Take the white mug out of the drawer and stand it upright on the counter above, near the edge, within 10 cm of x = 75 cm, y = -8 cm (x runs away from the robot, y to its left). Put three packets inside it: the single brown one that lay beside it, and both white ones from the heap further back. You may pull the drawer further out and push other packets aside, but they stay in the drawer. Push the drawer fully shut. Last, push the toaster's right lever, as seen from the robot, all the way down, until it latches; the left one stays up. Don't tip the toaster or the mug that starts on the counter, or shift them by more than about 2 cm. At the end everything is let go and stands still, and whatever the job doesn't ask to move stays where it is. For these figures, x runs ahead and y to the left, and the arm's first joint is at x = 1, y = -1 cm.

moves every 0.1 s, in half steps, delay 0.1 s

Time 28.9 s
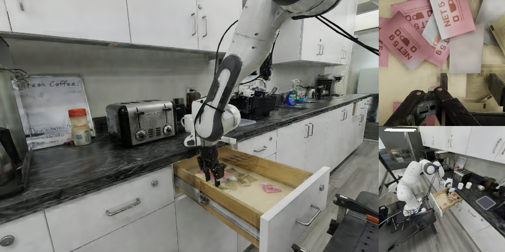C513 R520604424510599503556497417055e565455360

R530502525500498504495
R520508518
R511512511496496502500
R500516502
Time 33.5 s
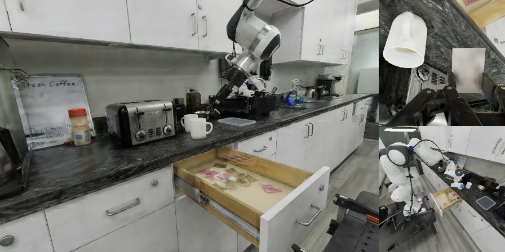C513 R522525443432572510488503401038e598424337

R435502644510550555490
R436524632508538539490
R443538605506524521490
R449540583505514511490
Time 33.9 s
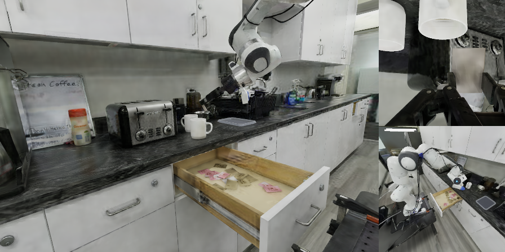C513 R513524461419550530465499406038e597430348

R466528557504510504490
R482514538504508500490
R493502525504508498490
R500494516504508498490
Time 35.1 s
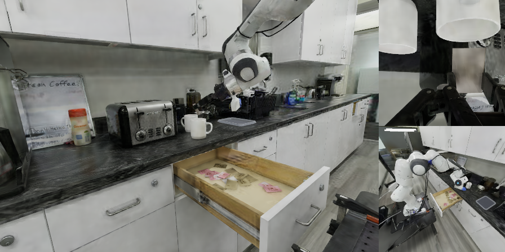C513 R507529470419547535460500408037e595437357

R504496498
R504498498
R502498496
R502500496
R502500496
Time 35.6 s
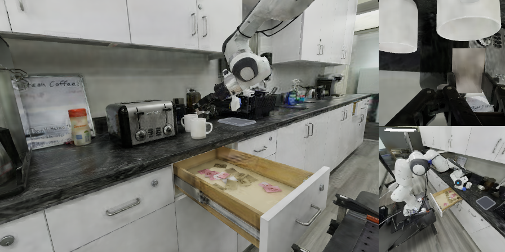C513 R507528470419546535460500408037e595437357

R502500496
R502502496
R499518508
R494532517
R494550515
R491564513
R491566505
R494560499
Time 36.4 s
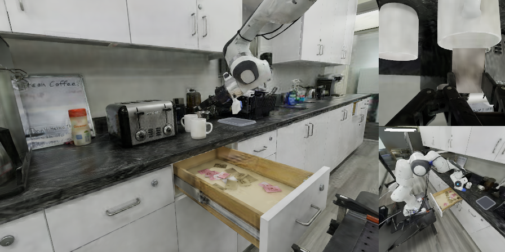C513 R508533470419547535460499408037e595438359

R494542501
R494524503
R493514505502500500514
R493508507502500500511
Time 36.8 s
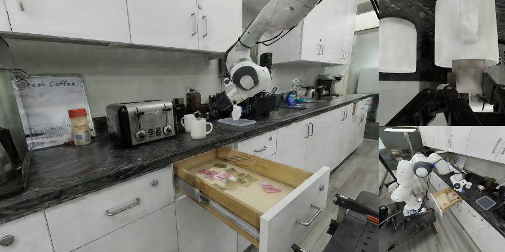C513 R508539469419547535460499408038e595440361

R493508507500500500511
R493508505
R510490497
R527472489
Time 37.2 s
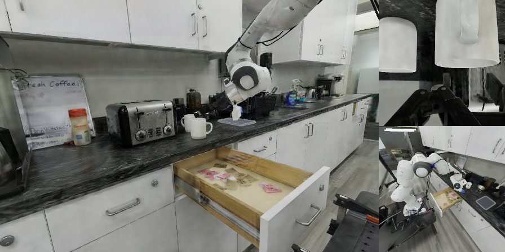C513 R508539469419547535460500408048e595440361

R546468465499492488500
R561466438496484477500
R567486394490470457500
R567506360486460442500
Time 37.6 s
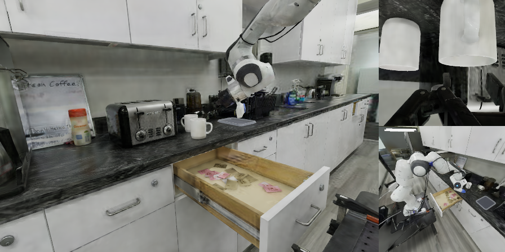C513 R513537467421552533464503407048e596437358

R565524338483452430500
R567534326482452424500
R564548334482452422500
R563558344482452420500
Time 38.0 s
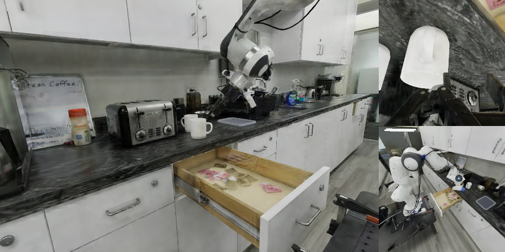C513 R520541449438577513489507401048e595430348

R554588365488454424483
R548614384496456427483
R533646415501460436468
R520666444504462440477
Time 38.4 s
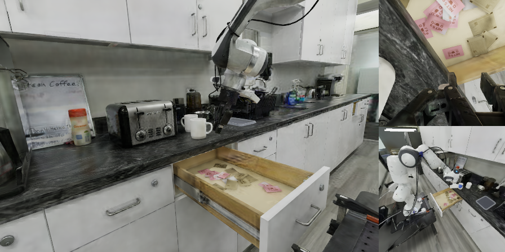C513 R526553430469595498517503401032e590428343

R507678473507468448472
R501686490509472455481
R500674502505482470491
R501662512504492482500
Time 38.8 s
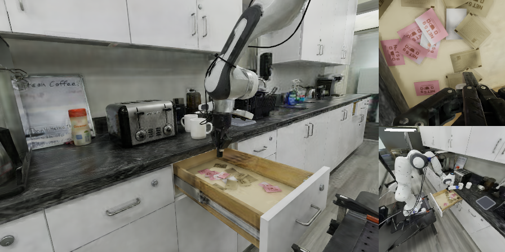C513 R526577422494600498535500406000e581436350

R506626521503498490500
R510596523503502492500
R506556521503502494500
R502526516503502494500
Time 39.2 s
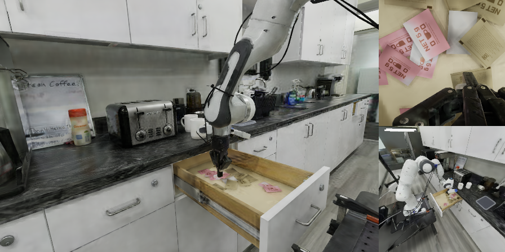C513 R527596422498600498538499408000e575446359

R501508512
R503502510
R505502509501504494500
R508504505501504494500
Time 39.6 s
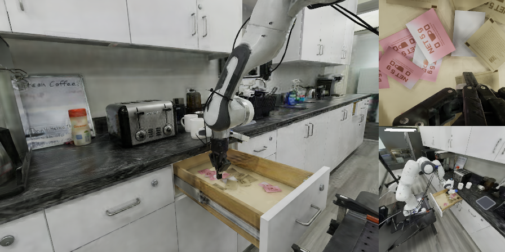C513 R526598424498600499538500408000e574448360

R508504503
R506504501
R504504498
hold
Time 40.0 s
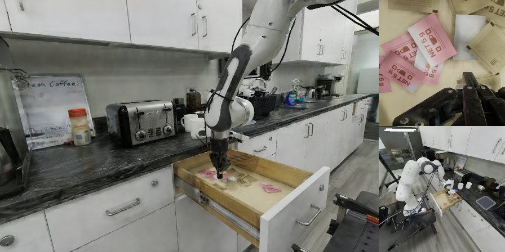C513 R527599424500600500537500407000e573448360

hold
hold
hold
hold
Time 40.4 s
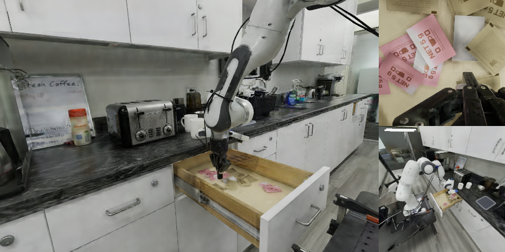C513 R527599424500600499537499407000e573449360

hold
R504506502500504500500
R507514507500508500500
R507522507500508500500
R503528506
R498528504
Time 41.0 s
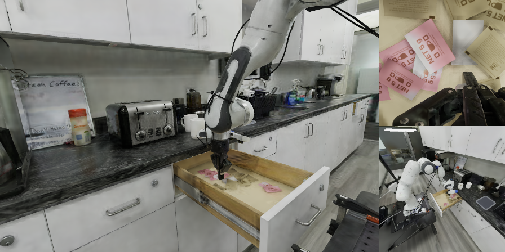C513 R528600425501600499534498406000e573450361

R496528504
R493524505
R493520507
R493514507504500504522
